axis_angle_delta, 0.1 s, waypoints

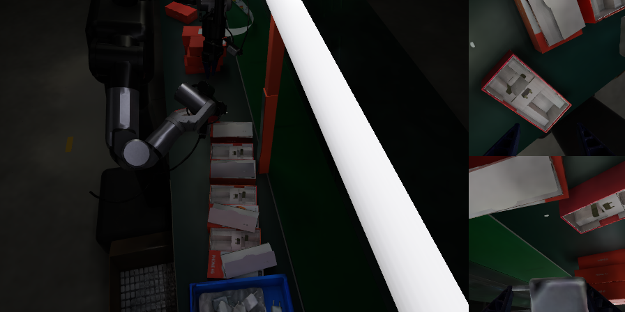R 262 -109 209, 23 58 -78, -92 40 2, 59. L 271 33 257, -10 -32 -94, -50 -80 33, 48. Camera 181 -1111 1177, 10 61 -78, 99 -16 0

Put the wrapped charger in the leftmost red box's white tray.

right position: 0.4 8.4 -0.7; rotation: 0.79 -0.45 -0.42 11.1; gripper: 4.0
left position: 0.0 0.0 0.0; rotation: 0.43 -0.69 0.59 0.7; gripper: 4.7
